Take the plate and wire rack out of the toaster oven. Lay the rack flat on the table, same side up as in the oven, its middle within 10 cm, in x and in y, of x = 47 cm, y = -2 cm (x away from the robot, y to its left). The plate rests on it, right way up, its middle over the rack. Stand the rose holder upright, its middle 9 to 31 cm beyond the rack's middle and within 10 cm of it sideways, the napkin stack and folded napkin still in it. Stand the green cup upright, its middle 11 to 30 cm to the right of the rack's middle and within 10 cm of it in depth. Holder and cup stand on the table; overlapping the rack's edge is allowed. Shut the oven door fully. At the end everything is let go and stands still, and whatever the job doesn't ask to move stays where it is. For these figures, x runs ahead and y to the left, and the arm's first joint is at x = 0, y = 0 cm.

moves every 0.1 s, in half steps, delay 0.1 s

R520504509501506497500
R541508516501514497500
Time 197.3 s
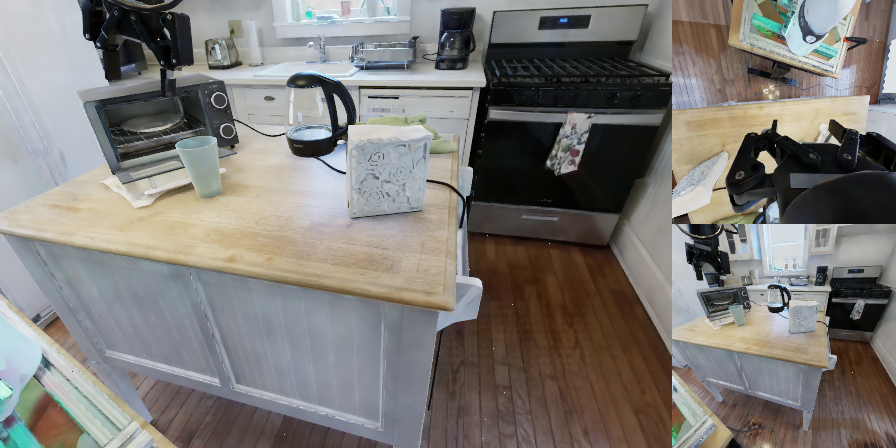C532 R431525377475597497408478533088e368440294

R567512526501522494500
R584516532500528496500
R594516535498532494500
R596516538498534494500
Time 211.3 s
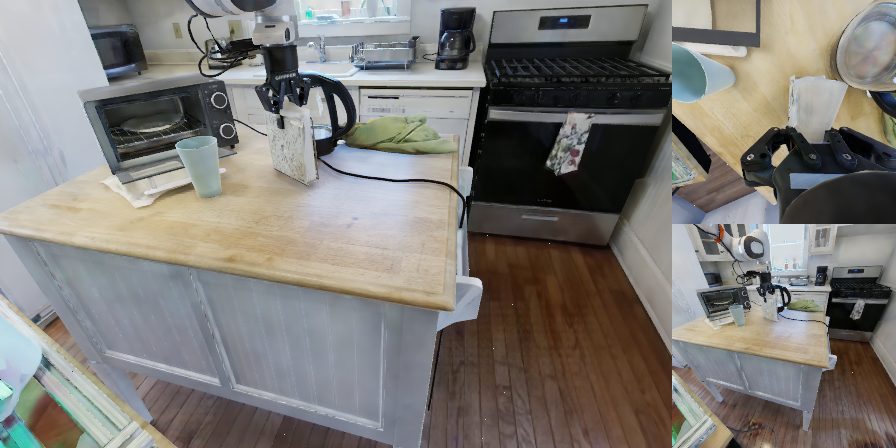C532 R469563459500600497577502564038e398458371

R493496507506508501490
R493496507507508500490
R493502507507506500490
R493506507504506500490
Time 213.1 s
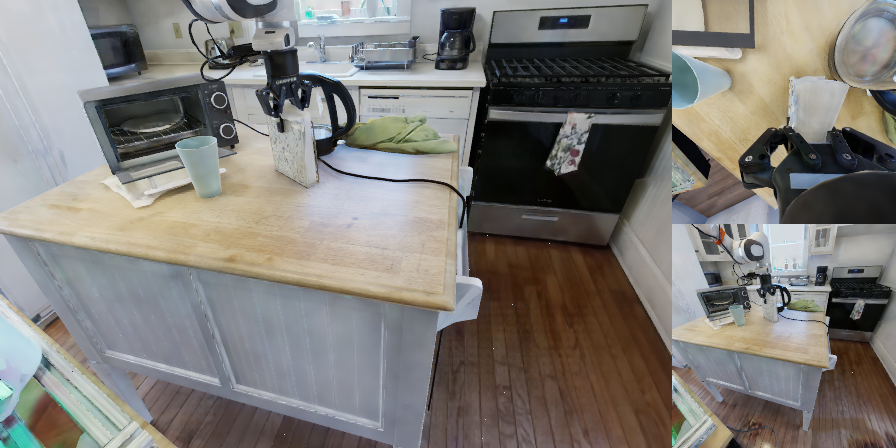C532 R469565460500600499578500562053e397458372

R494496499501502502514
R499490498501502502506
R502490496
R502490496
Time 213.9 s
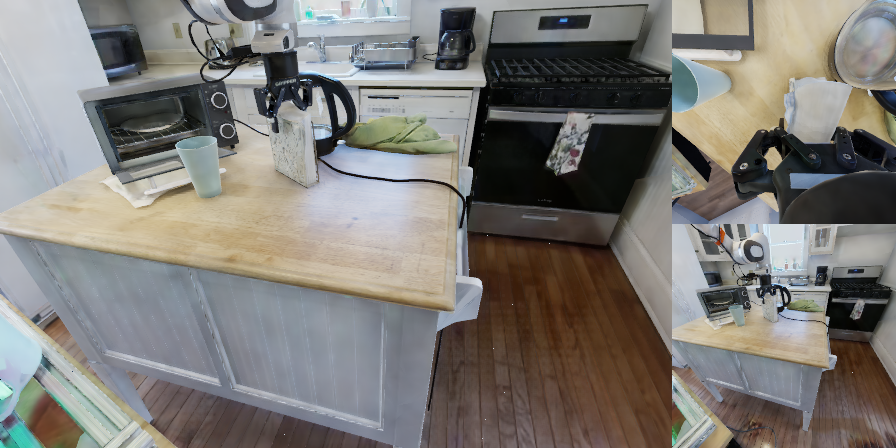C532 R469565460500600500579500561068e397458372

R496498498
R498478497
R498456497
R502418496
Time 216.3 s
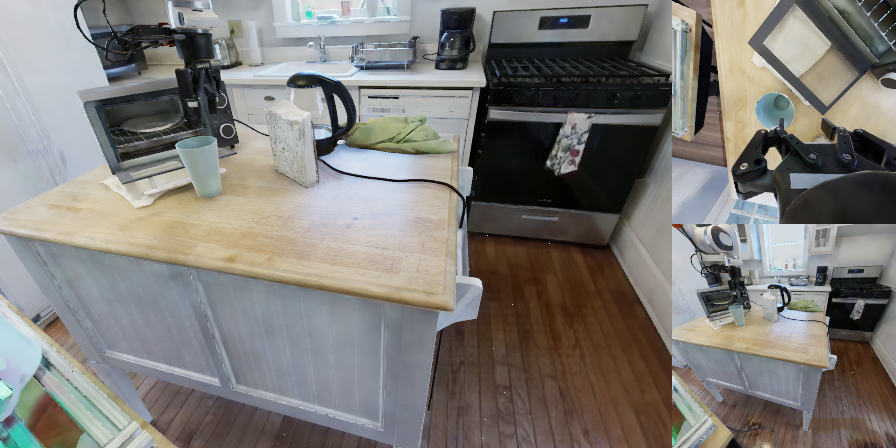C532 R421554455495599488517512598068e385445358

R491506496501480494500
R492506498501482494500
R494506499500482493500
R494504499500484493500
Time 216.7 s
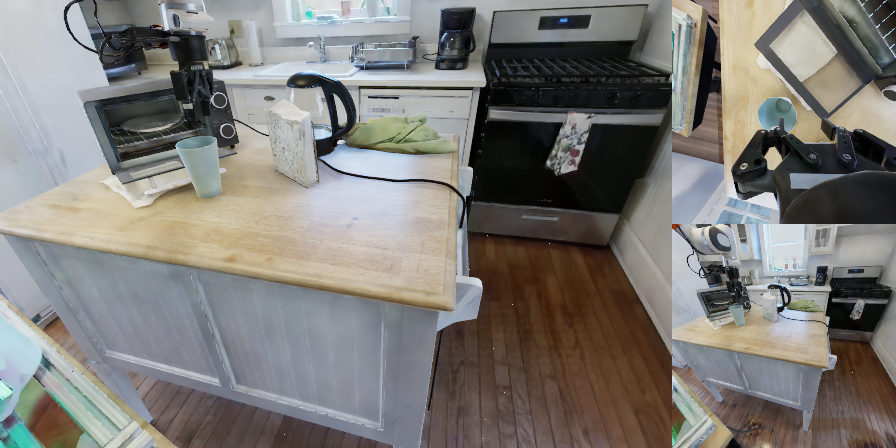C532 R418555454496599487511513598068e384445357

R496504500501484494500
R500502500501488494500
R507502500503490493500
R512502500503492493500
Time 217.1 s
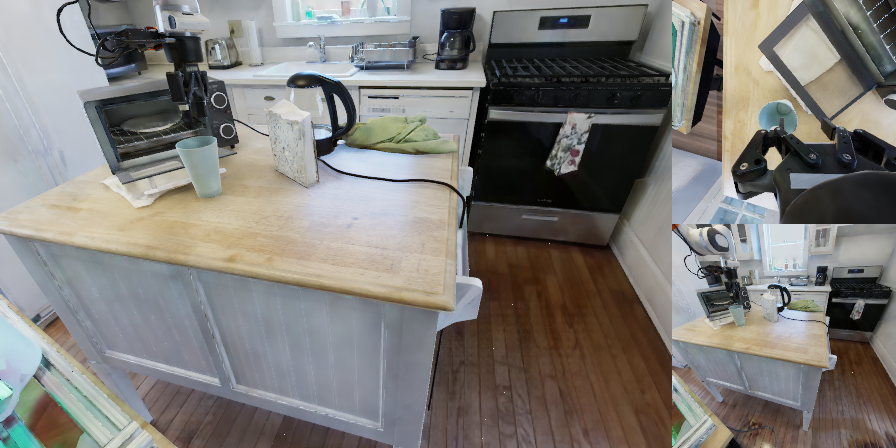C532 R416556454496599487508514599068e383445357

R513500501503492493500
R513500501501492494500
R513500501501492494500
R509502504502494496500
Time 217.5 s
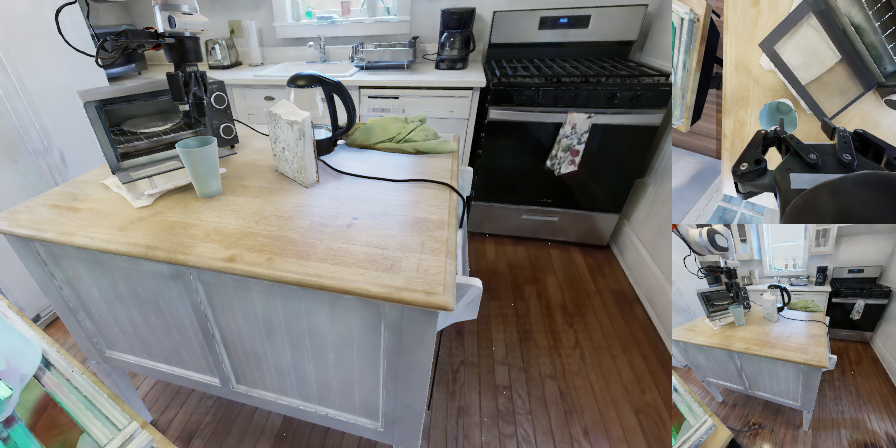C532 R416555454498599487506513599068e383444357

R507502503
R504500500
R503500498
hold
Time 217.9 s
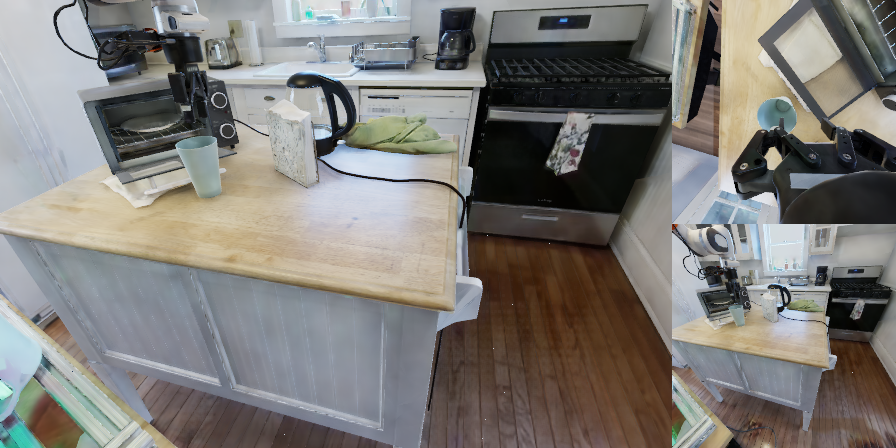C532 R417556454499599488505512599068e383444357

hold
hold
hold
hold
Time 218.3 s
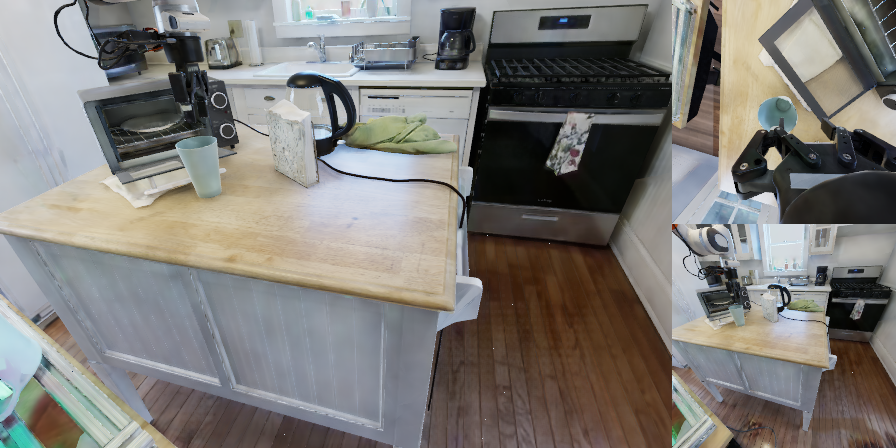C532 R417556454499599488505512599068e384444356

hold
R505516497500500500468
R511530491500500500468
R511548488500500500471
R511556488500500500480
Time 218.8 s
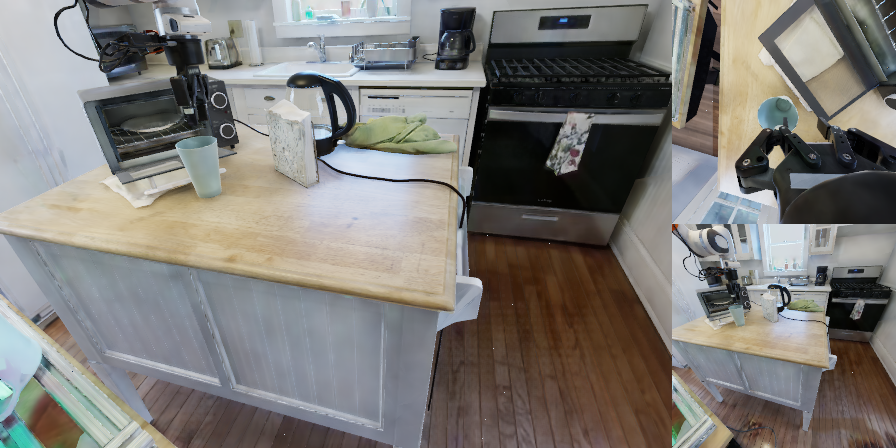C532 R418558453499599488505512599047e384444356

R507554493500500500489
R504542500
R502536503
R502532506
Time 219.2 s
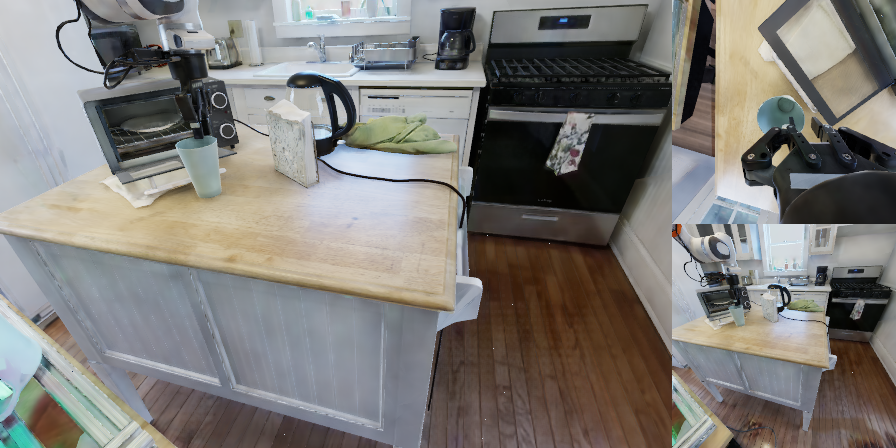C532 R419564451500599488505512599036e384445357

R502530506
R502530506
R502530506
R502530506
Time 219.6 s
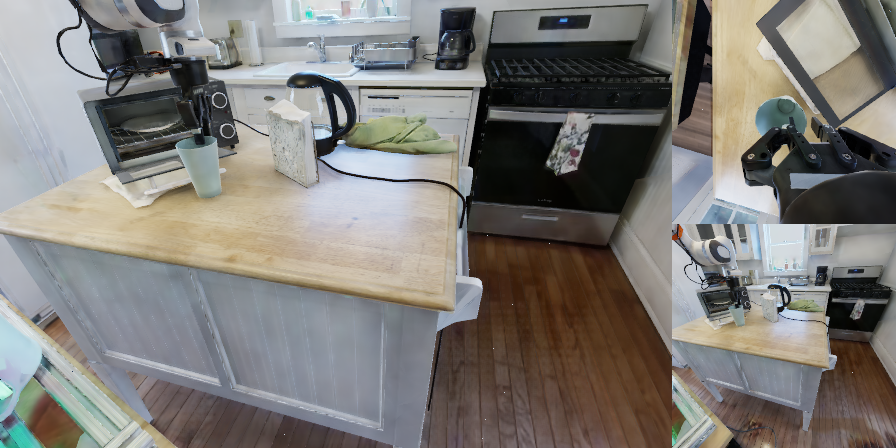C532 R419567451500599488504512599036e384445358

R502530506
R500524507
R500518507
R499512510
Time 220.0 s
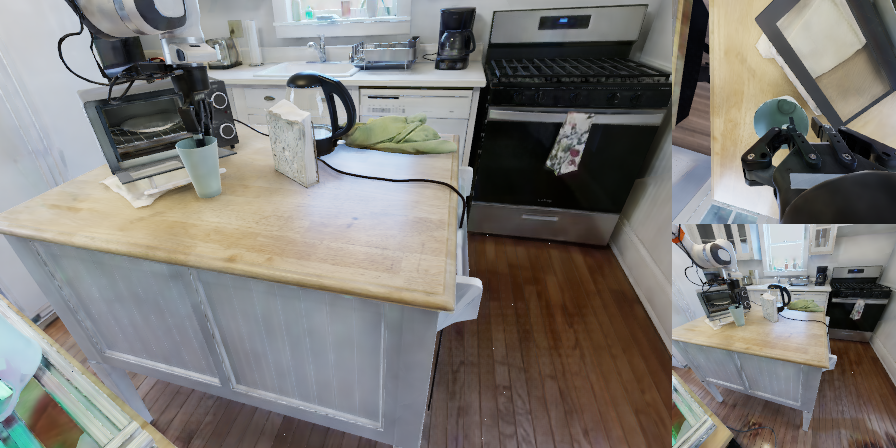C532 R419570450501599488504512599036e384446359

R499510510
R499508510
R499508510
R499508510
R501506509
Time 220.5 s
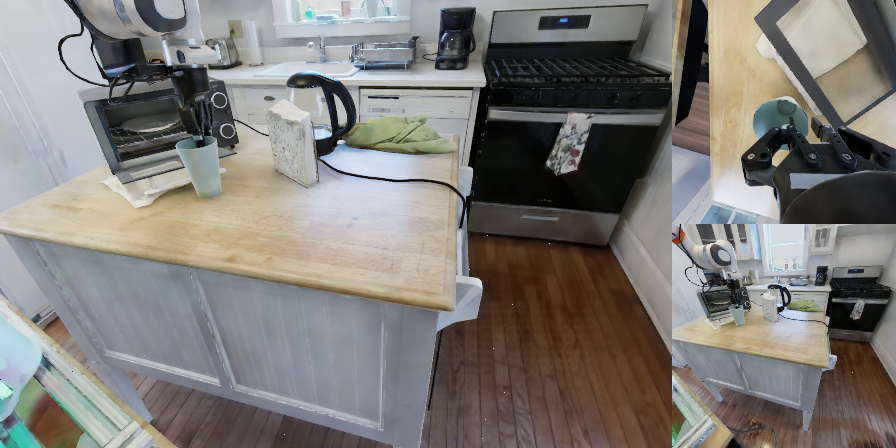C532 R419571450500599488504512599036e384446360

R501504509
R503500508
R500498504
hold
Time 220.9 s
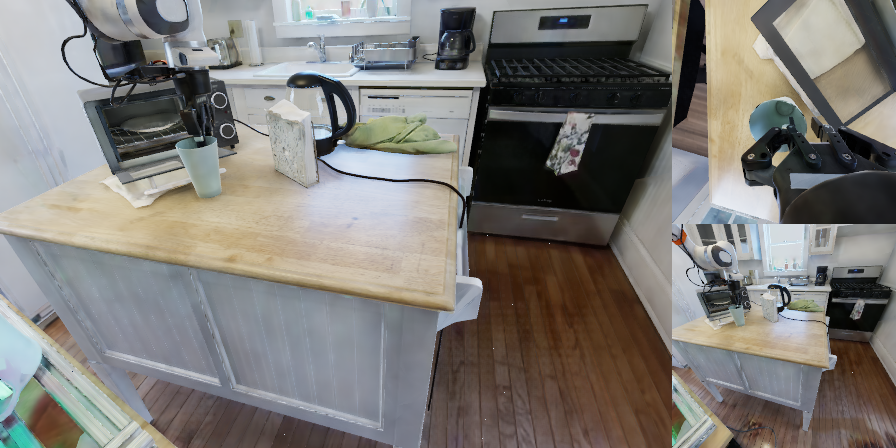C532 R419571452499599488505512599036e384447361

hold
hold
R500498496
R500498496
R500498496
R500498496
R500498496
R500498496
R500498496
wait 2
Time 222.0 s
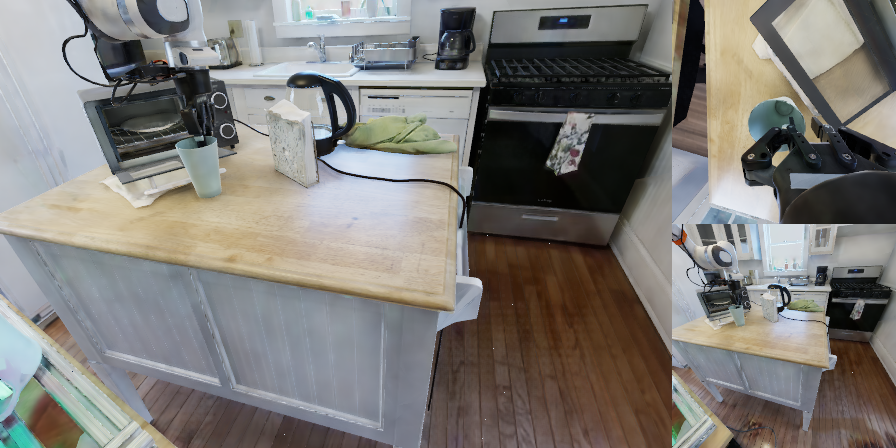C532 R419571452499599488505512599036e384447361

hold
R500498500500500500464
R500498500500500500464
R500498500500500500466
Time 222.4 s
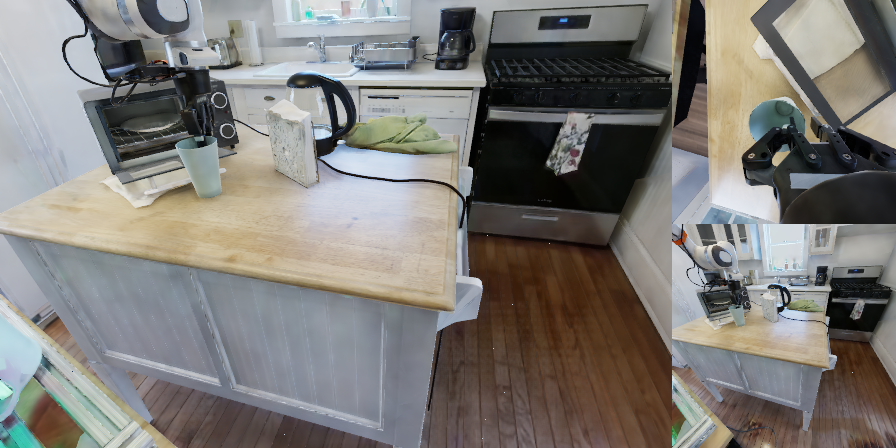C532 R419571452499599488505512599024e384447361

R500498500500500500476
R500498500500500500485
R500498500500500500494
hold
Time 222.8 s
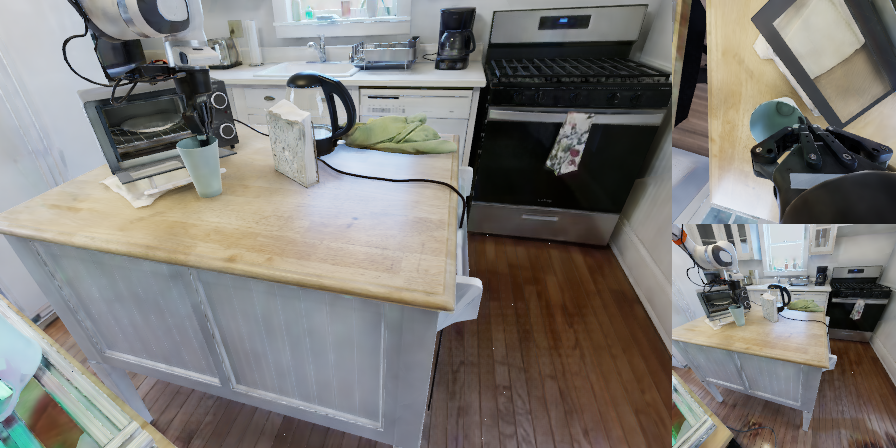C532 R419571451499599488505512599004e384447361

hold
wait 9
R500476500
R502452499
R524444485500494500497
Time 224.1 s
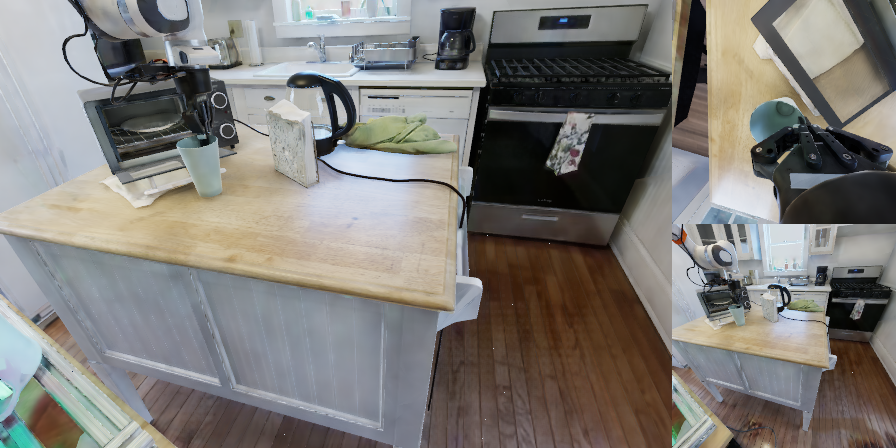C532 R419569452499599488505512599004e385446360

R548446472499488498497
R572464456499482498497
R587484447496478498497
R593498441496476498497
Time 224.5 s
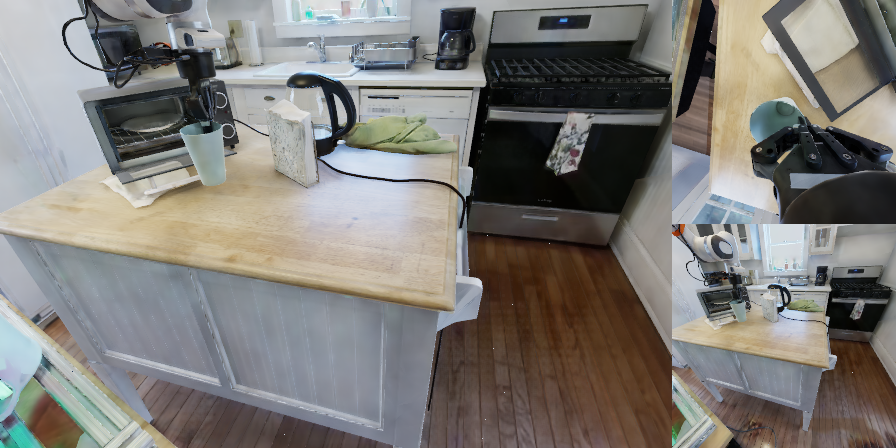C532 R427562449499599489498511599004e386444356

R592504439495476496497
R588504441497474495497
R587502442498474497497
R586502445500474496497
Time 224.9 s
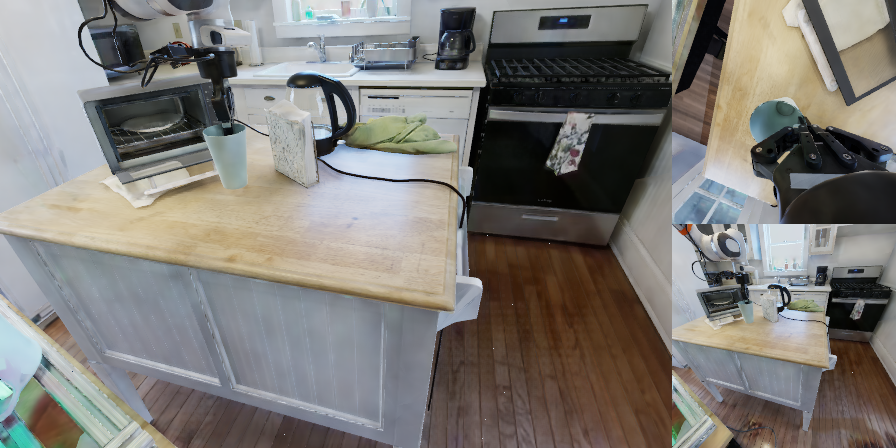C532 R440562441500599488486512598004e389444355

R589502446500474496497
R590502447501474494497
R591504449501474494497
R591504449501474494497
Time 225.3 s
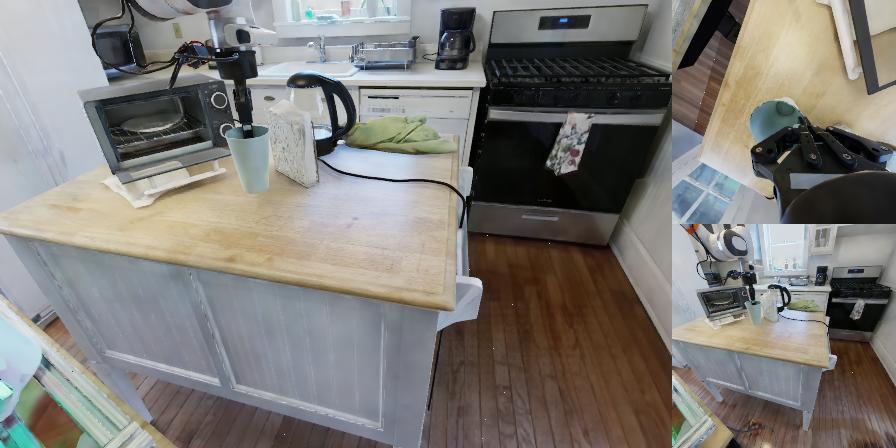C532 R453562434500599488474512596004e392444353

R591504449501474494497
R592506451501474494497
R592506451500474493497
R593508452500474493497
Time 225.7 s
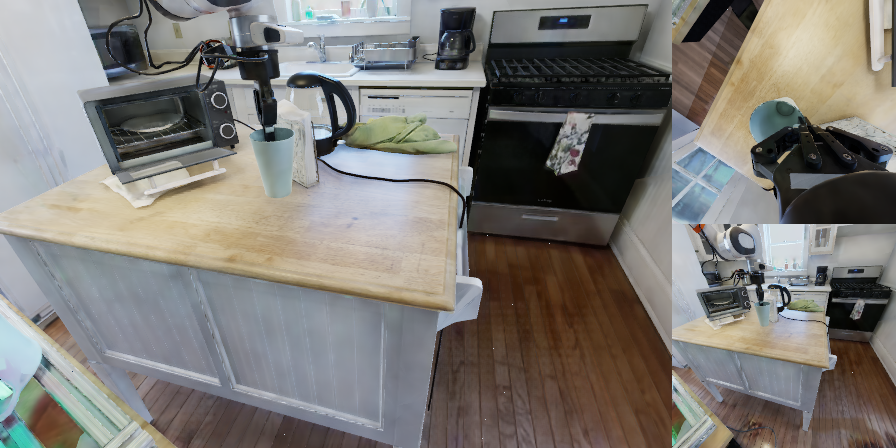C532 R466561427501599489463511592004e395444352

R594510454500474493497
R595512456498474494497
R598512456498474494497
R602512459497474492497
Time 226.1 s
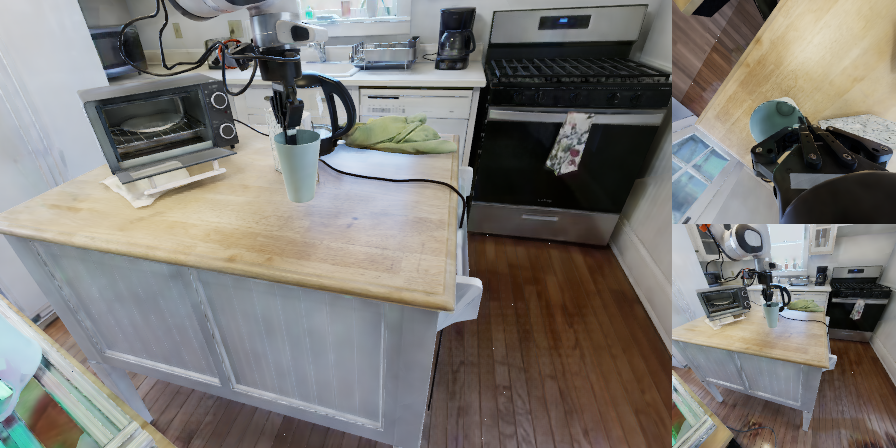C532 R477561419503599490452510587004e398444350

R598512464497476492497
R579512475498480494497
R566524484498484494497
R556532491498486494497
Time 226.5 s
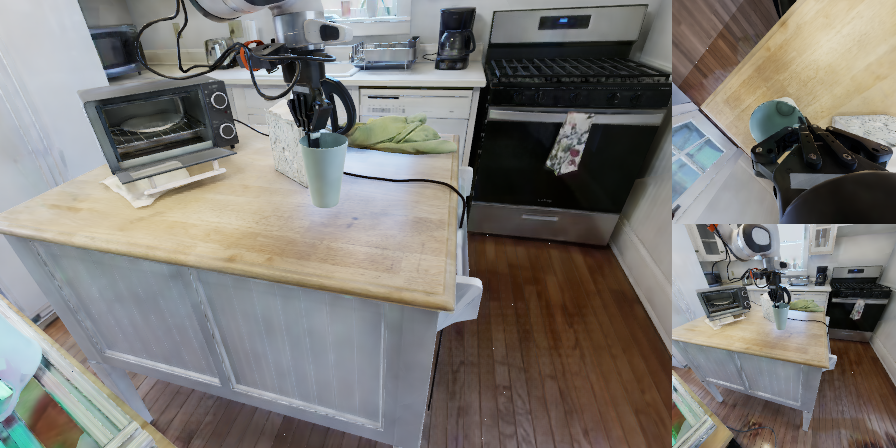C532 R488561413504599490444510582004e401445351

R549538495498490494497
R544538495500492496497
R536530501500494496497
R528528503
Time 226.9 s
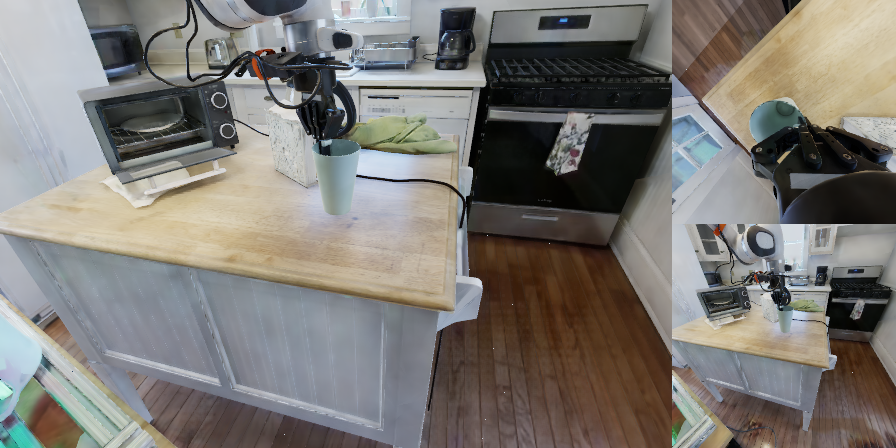C532 R492565410506599490440512579003e403447352

R521528508
R518530510
R517532508
R517534508
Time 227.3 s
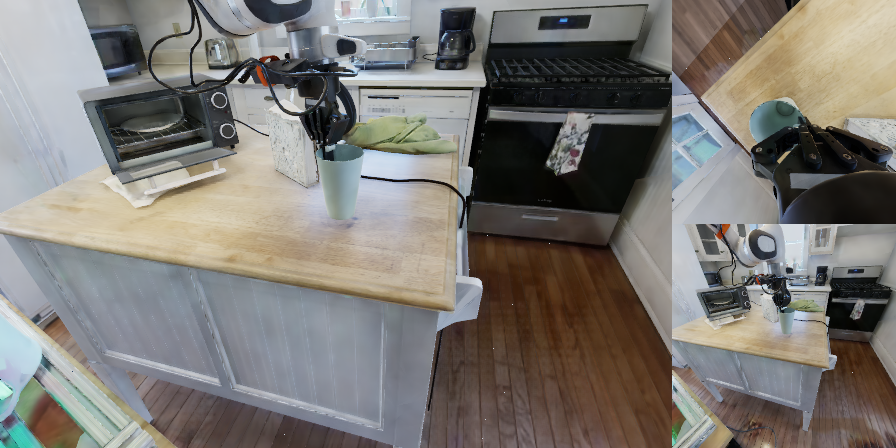C532 R493567410506599489440512579003e404448354

R517532508
R514526507
R514520507
R514516507
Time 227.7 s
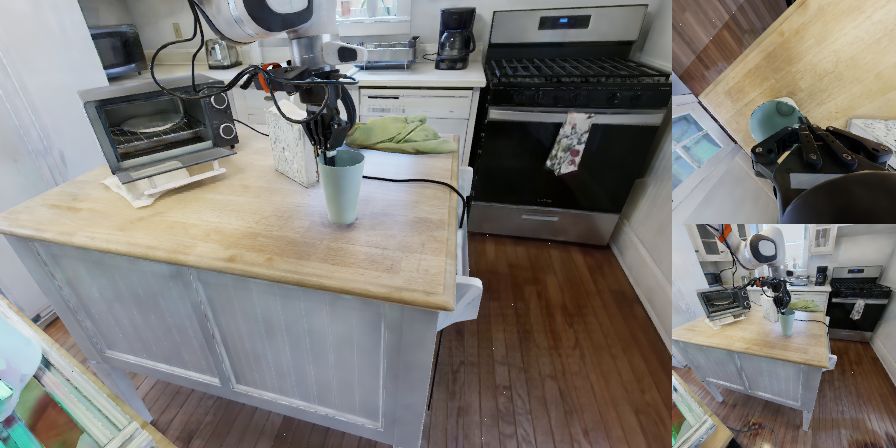C532 R494569410506599489440512579003e404448355

R514512507
R513512509
R513512509
R510512508
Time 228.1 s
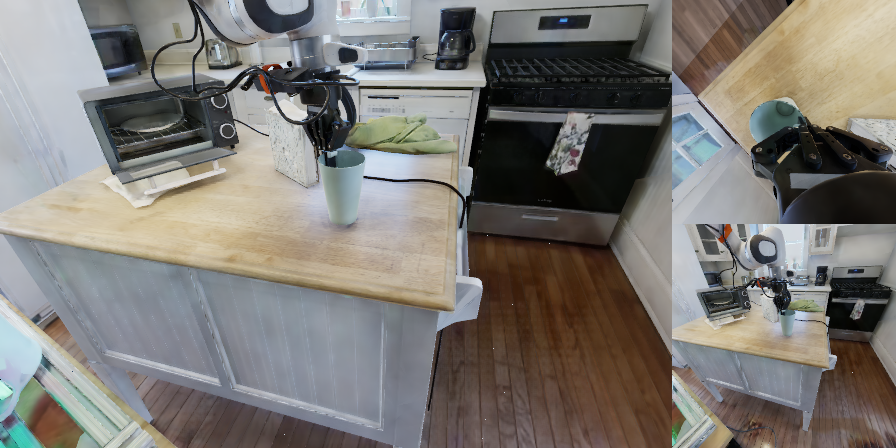C532 R494570411507599490440512579003e405449355

R508510505
R505506504
hold
hold
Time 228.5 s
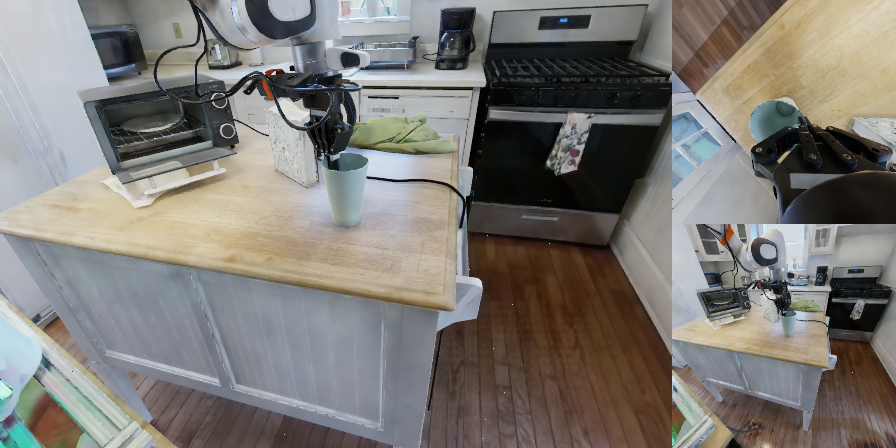C532 R495571411508599490440512579003e406449356

hold
hold
hold
hold
R499498498500500500515
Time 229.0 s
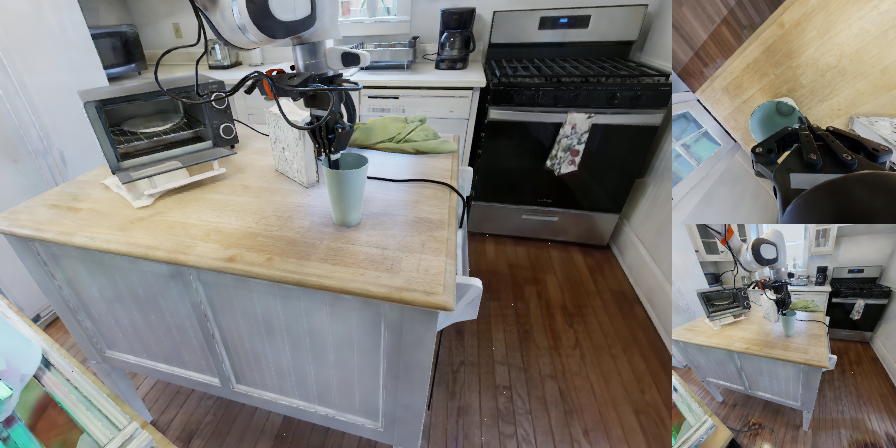C532 R495571412508599490439512579003e406450356

R499498498500500500515
R499498498500500500514
R499498498500500500505
R497498499
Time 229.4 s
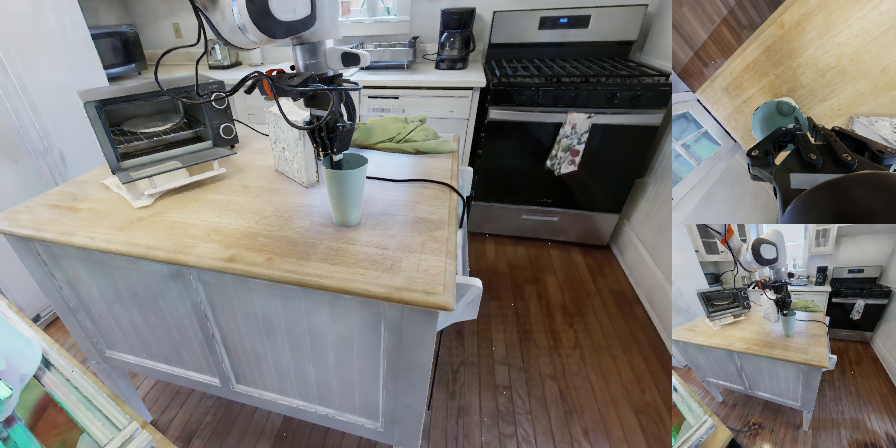C532 R495571412508599490439512579019e405449356

R499498498
R499498498
R497498499
R497498499
R497498499
R497498499
R497476499
R497454502
R487424509501500502500
R476404511500500504500
R451418517506500510500
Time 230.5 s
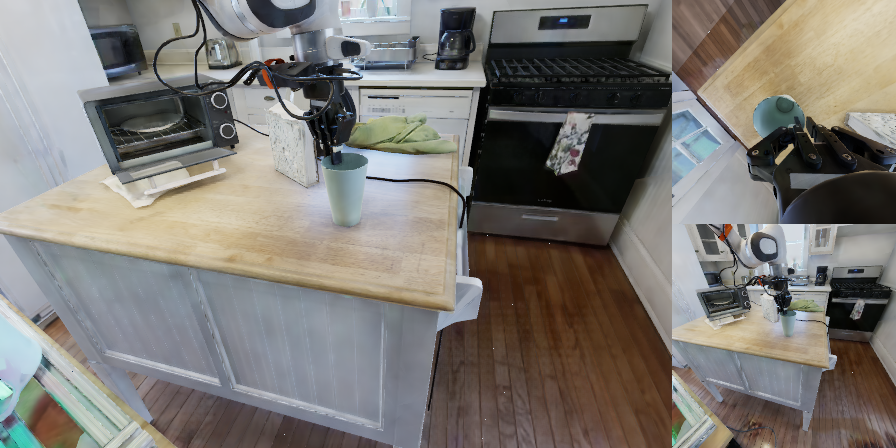C532 R495564413507599492439510579018e404448353

R430440524511500514500
R412470530516500518500
R402492532519498519500
R398502530520498520500
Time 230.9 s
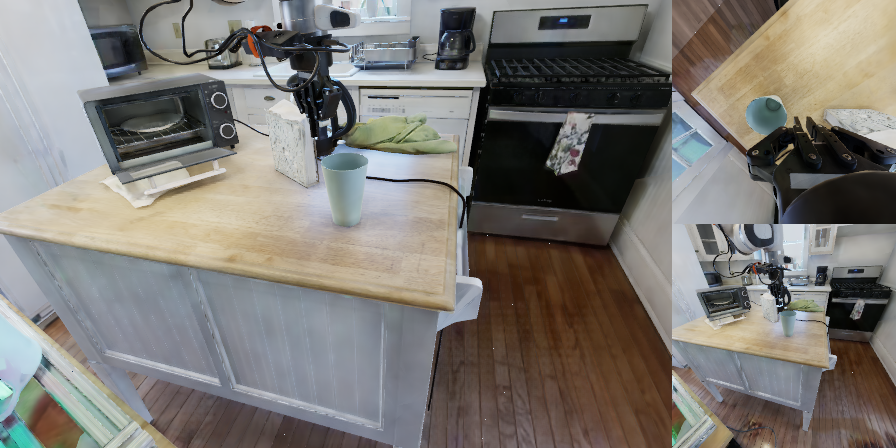C532 R486556419501600501439500579018e401444348

R397502528520500520500
R400500529522500519500
R402498529522500517500
R403498531524500515500
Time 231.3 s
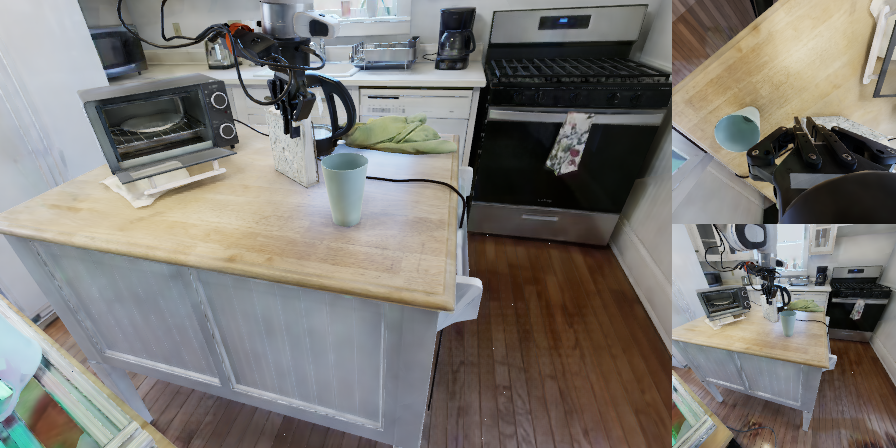C532 R472556425489599511440485578018e398442345

R404498533524500515500
R403498531524500515500
R406498531524502515500
R408498530524502515500
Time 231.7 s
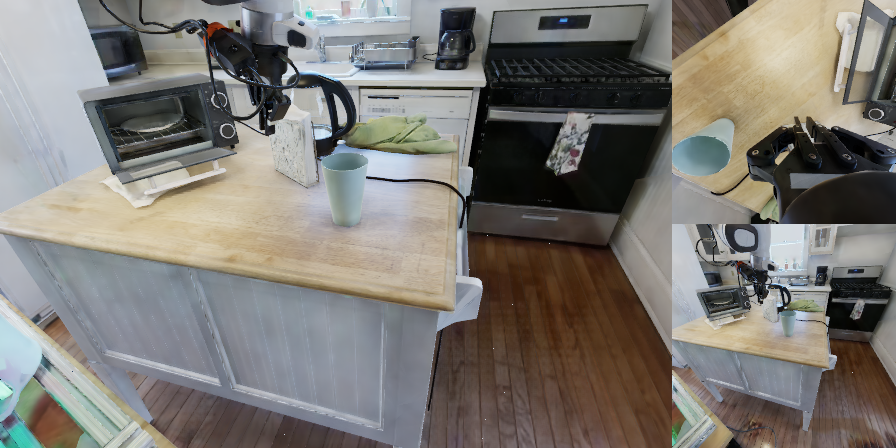C532 R458555431480595523442469575018e395440341

R408498530524502515500
R408498530522500517500
R410498529521500515500
R410500529521502515500
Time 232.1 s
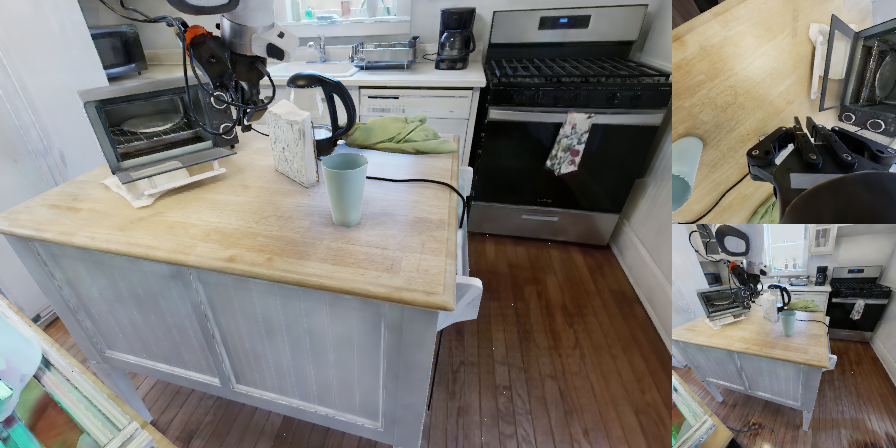C532 R445554437471589535445455570018e392439339

R410500529523502514500
R410500529523502514500
R410500529521502515500
R411498528521502515500
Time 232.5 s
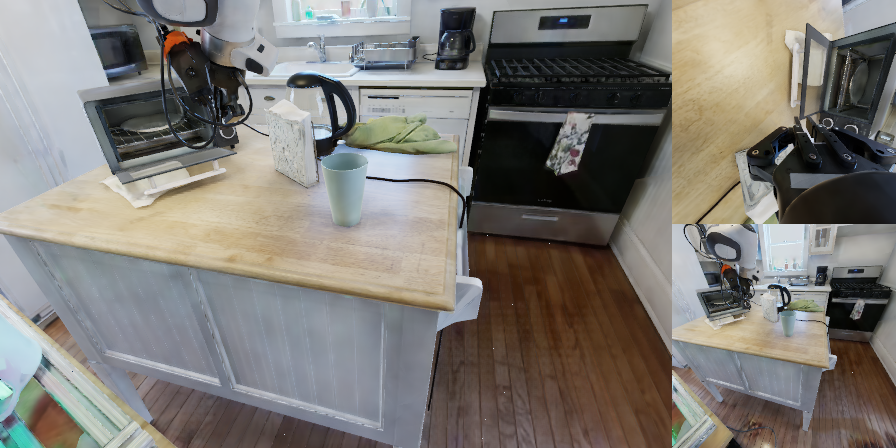C532 R431554443463581545450442564018e390438337

R412498530521502515500
R414500529521502515500
R414500529521502515500
R414500529521502515500
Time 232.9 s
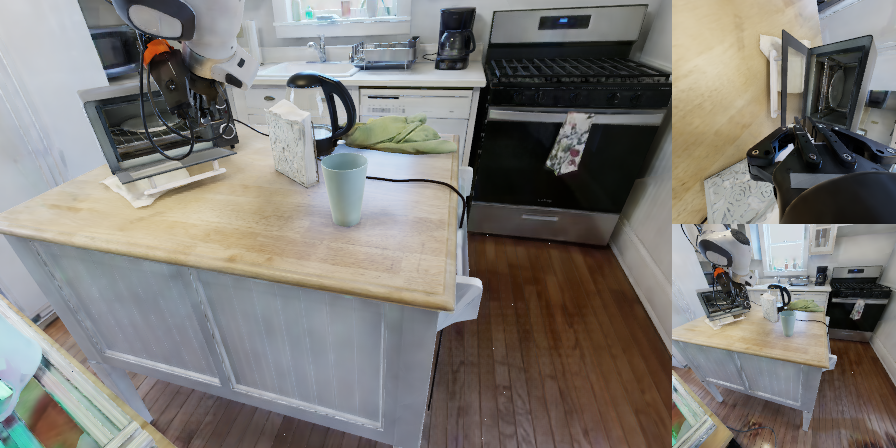C532 R418553449456571555456430556018e388438337

R414500529521502515500
R437502517514502510500
R443502515511502510500
R448500515511502510500
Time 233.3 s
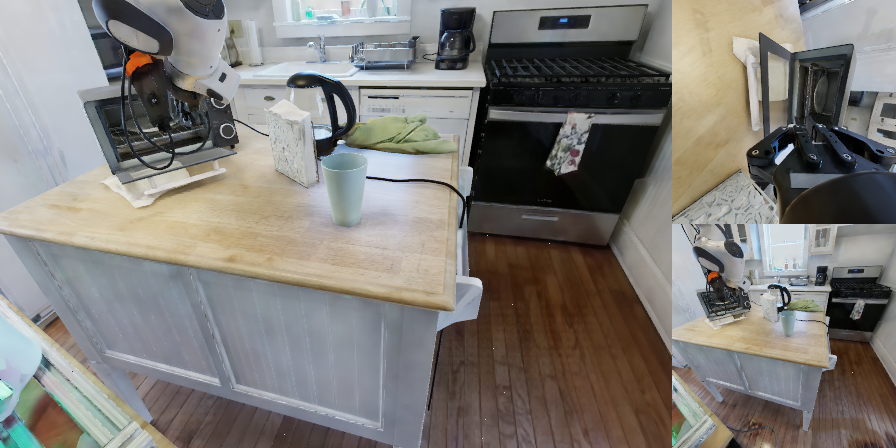C532 R408553454452562562462422549018e387438338

R446500516512500511500
R459502510508500509500
R462504508507500507500
R467504507505500508500
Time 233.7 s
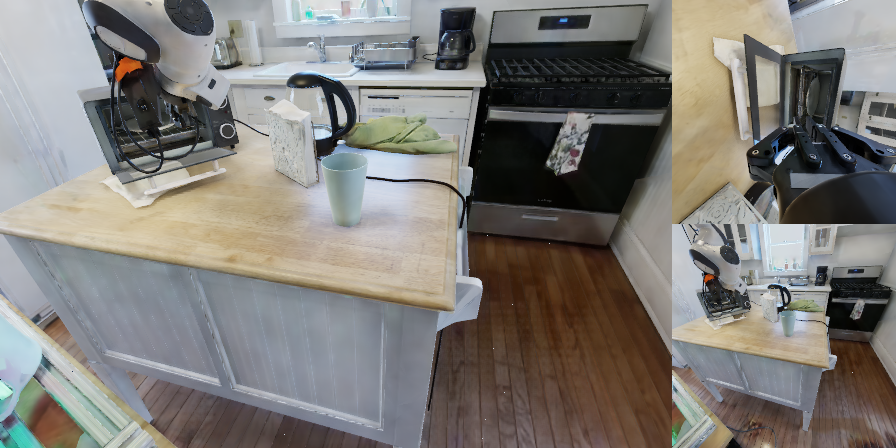C532 R402552456450557566465418545018e386438338

R467506507505498508500
R468506506505498508500
R471508507504498507500
R474510507504500507500
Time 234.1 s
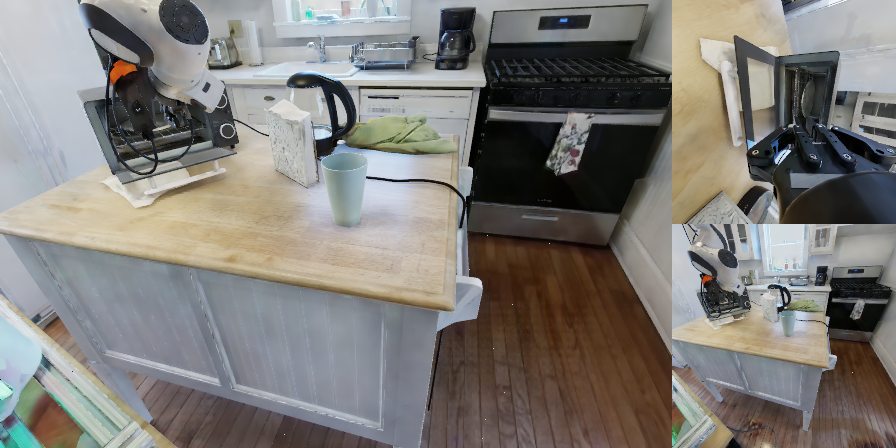C532 R398551458449553567467415542018e386438339

R474510507504500507500
R473510506503498508500
R479510504
R485512502
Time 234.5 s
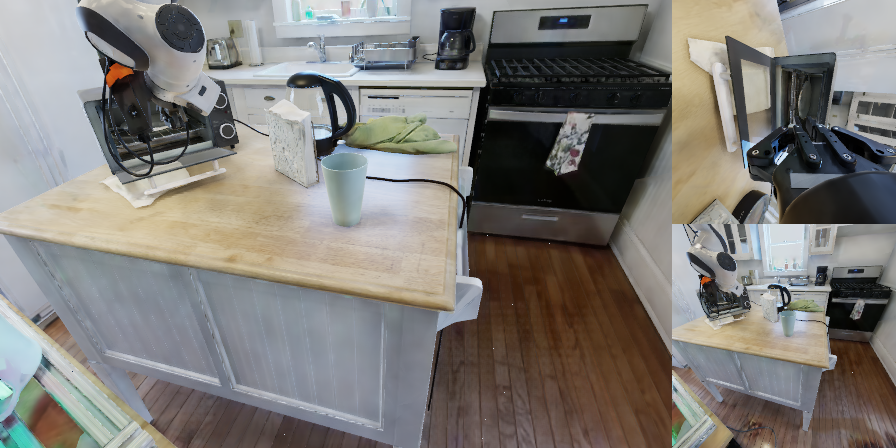C532 R395551459448551569469414540018e386438339

R491510501
R491510501
R491510501
R491510501
R494510502
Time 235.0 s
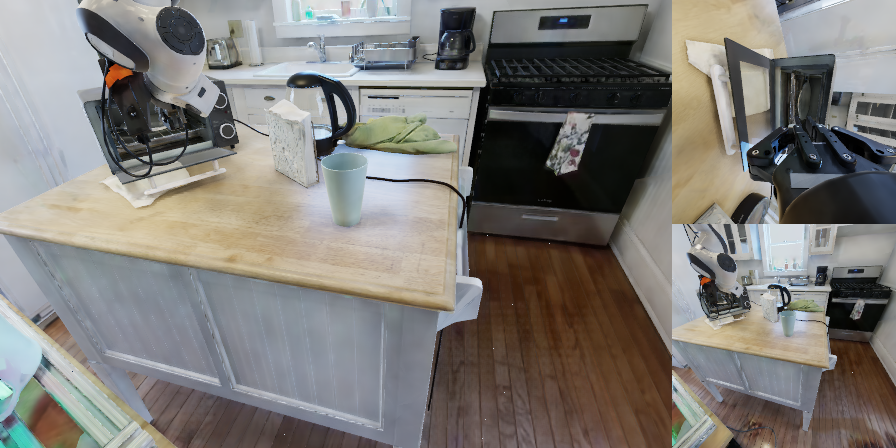C532 R395551459447550568469413540018e386438340

R496508500
hold
hold
R504496502
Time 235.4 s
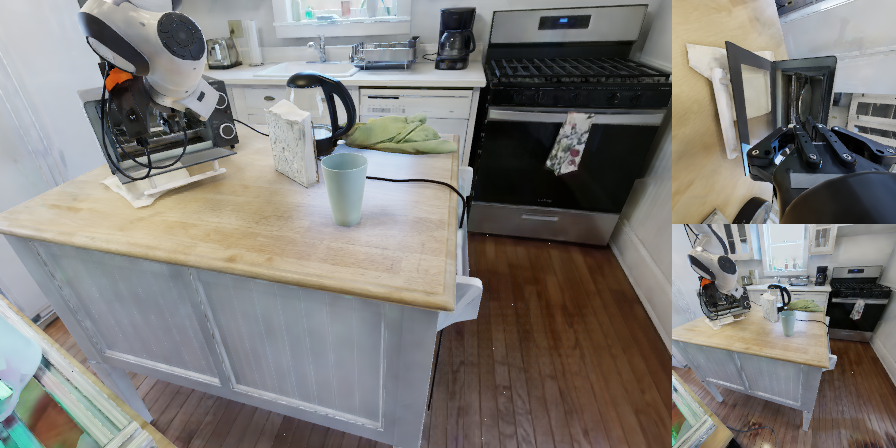C532 R394553458446550568470413540018e386438341

R504496502
R504496502
R503496501
hold
hold
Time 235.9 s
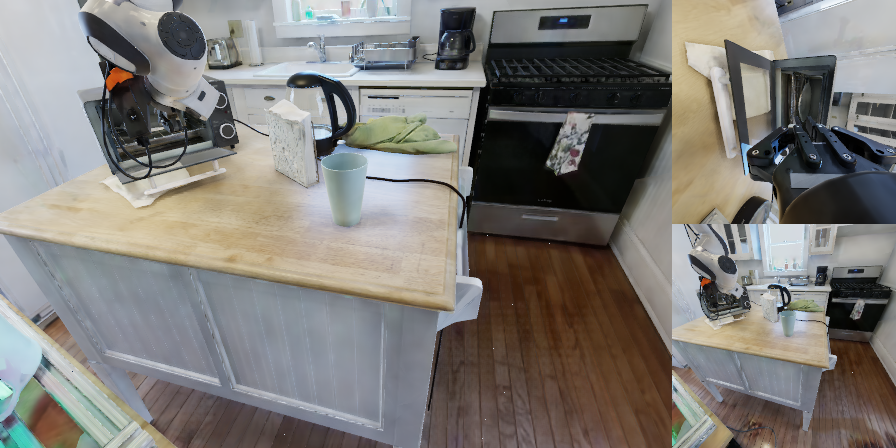C532 R394552459446550568470413540018e386438341

hold
hold
R489508516
R479516535503502501500
R469526555
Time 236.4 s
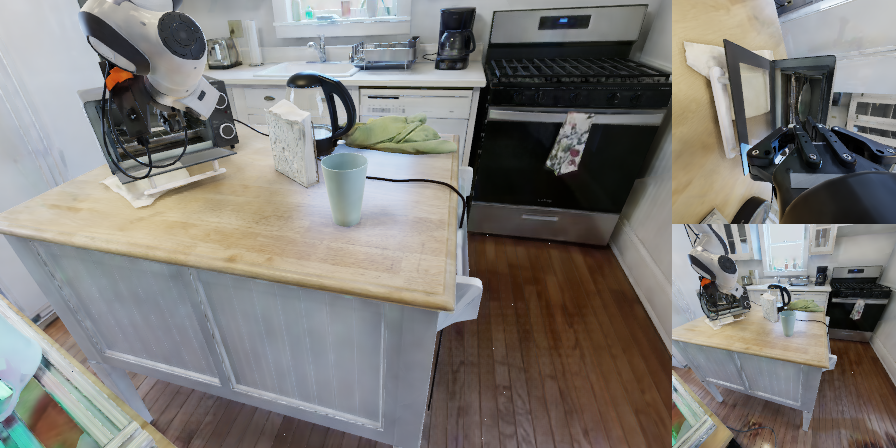C532 R393552460446549569471413539018e386439342

R463538569503502501500
R461548577503502501500
R463554583
R464556585500502500500
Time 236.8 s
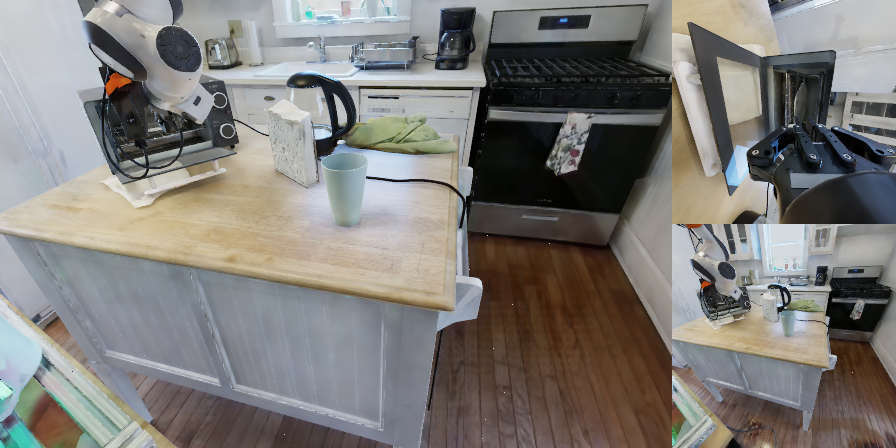C532 R387555469445545570473411536018e386442350

R464554585500502500500
R465552586502504499500
R467552585
R464552585502504499500
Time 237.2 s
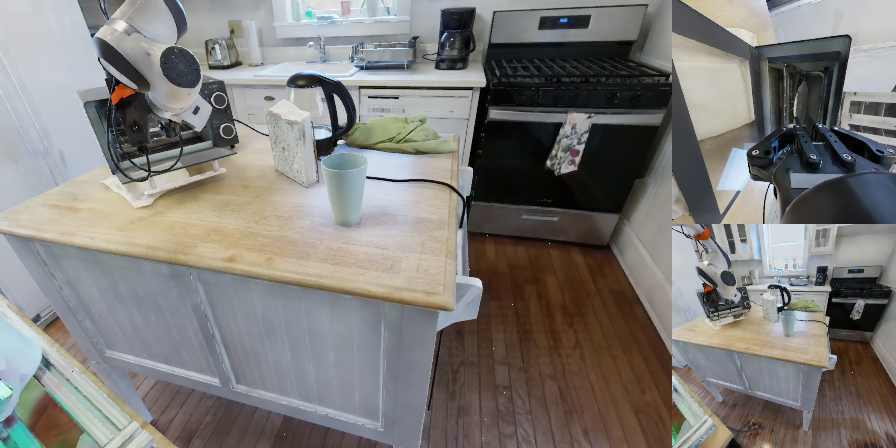C532 R380561481445543571475410534018e387447360

R463550580
R475542561
R480538553
R481534548
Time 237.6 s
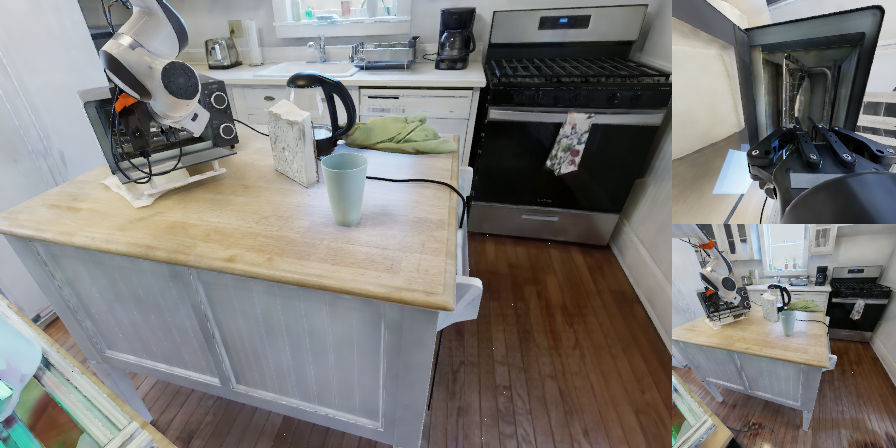C532 R375566490444541572476409533018e386452368

R488526536
R484524534
R483522530
R487518525
